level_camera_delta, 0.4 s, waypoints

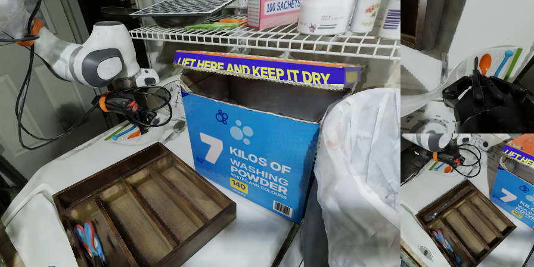R -229 418 652, 1 100 9, -91 -3 41, 7. Camera 433, -5 56 82, 100 9 0

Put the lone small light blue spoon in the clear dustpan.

R500500498500501500495
